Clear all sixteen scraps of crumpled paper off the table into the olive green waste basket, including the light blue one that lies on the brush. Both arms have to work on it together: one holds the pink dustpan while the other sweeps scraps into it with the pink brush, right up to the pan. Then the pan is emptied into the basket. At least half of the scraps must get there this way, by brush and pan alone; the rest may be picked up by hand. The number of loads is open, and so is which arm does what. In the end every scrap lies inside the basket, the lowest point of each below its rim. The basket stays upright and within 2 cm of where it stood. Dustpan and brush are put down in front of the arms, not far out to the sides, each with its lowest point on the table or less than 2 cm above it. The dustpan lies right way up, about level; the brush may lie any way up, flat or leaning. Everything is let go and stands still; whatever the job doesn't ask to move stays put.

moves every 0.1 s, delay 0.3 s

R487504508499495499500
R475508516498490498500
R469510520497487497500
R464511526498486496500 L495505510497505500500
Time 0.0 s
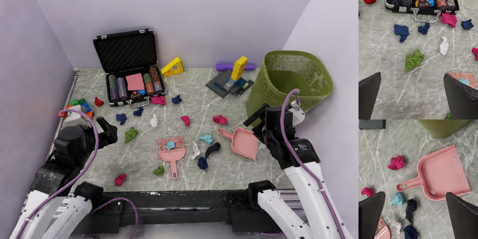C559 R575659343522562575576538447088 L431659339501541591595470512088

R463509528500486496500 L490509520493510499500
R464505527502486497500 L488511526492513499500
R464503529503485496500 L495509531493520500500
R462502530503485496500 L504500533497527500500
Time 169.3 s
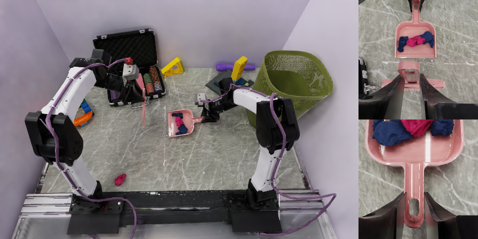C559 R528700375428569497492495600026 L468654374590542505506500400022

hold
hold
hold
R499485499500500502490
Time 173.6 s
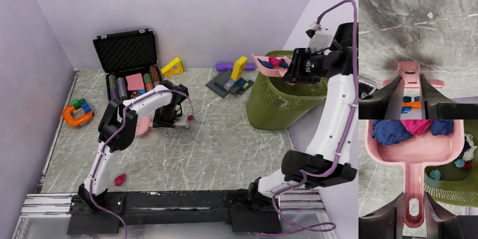C559 R594621370493570571599511500026 L475706368479598497488495401022

R508482513513549551490 L490513502506500509531
R503480511515552558490 L491507501505500508531
R499478510516553562490 L491505500504500507528
R495471509518554563490 L492503499503500507500
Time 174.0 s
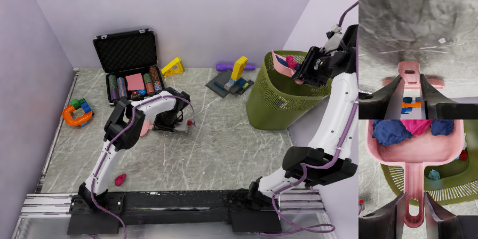C559 R602623373503571571592527470026 L474712369473596500488497401022

R493464508520549556490 L491488498503500507500
R493461508520544550490 L491472498502500508500
R494462509519539545490 L491458498502500507500
R497465509517529533490 L492458499503500506500
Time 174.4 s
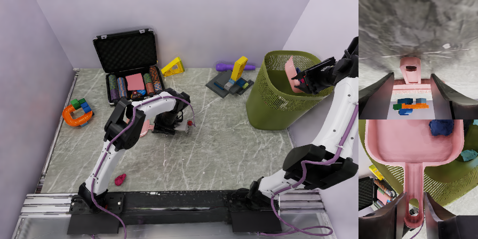C559 R604627373504572569528566430026 L474713370474596501489498401052

R499468508516529533490 L487453496503498504500
R500470507515530534490 L479449491502496503500
R499471505515533538490 L476438491503494501500
R499469504515525529490 L468440489505490497500
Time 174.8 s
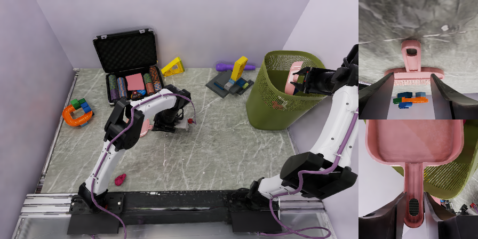C559 R603625374504569572480571433026 L473708370471596499489496401052

R500468504514516518490 L459448486505486495500
R501469505513509508490 L456461483503485495500
R500472505512504504490 L455472481502484494500
R500473504512502501490 L458478481503484493500
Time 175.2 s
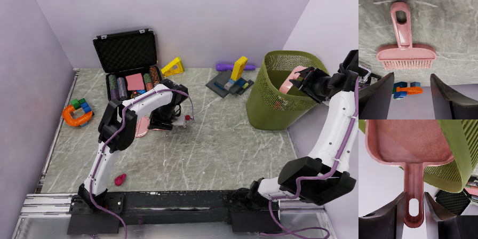C559 R603626374505569572446563444026 L469697367473596499493497400052

R499474503511501500490 L462482481503485493500
R499476502510500499490 L462480483505484491500
R498482501507499499490 L462479485506484491500
R499490501504499500490 L464482484506485491500
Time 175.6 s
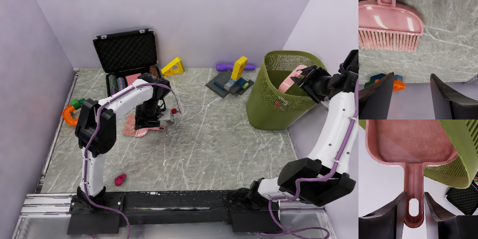C559 R604624375505567574439561450026 L455690361479598494509496401052

R500496501 L463482484506484492500
R501499501 L463483483506484492500
L466484484506485492500
L464484483506485492500
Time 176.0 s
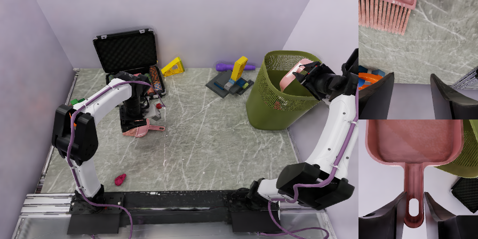C559 R603619375505561579439565454026 L443686357489599494525497403052

L463484482507485492500
L465486483506487493500
L463486482506487493500
L465487483506489493500
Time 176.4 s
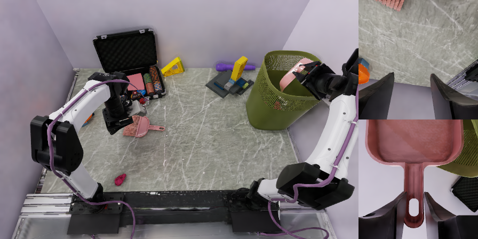C559 R603618375505561579439565454026 L431682352498600496541498409052

L467489482506489494500
L477491486505494496500
L483492487504496497500
L486493489503497497500
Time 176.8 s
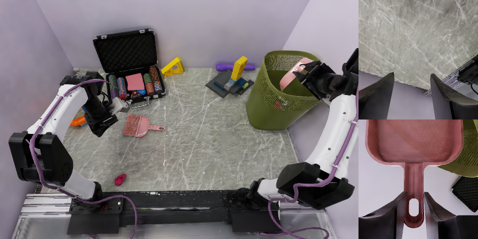C559 R603618375505560580439565454026 L419678347506600502556499417052

L485495487502496497500
L484494487502496498500
L488494488502497498500
L491495489
